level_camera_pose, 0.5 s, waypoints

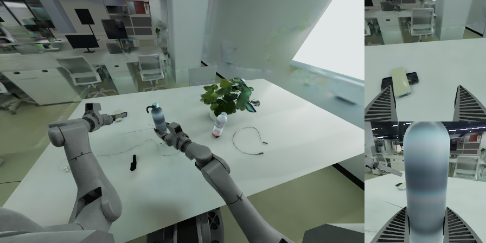R -134 478 420, -64 26 72, 75 0 67, 69. L -465 473 531, -7 52 85, 100 0 8, 119. Base. Camera 629, 0 71 70, 100 0 0
R467619355436526572575500567069 L384618383493552585600500508119 B500500500

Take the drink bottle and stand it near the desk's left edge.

R457620358431527567570500571028 L405609359523538590597499476120
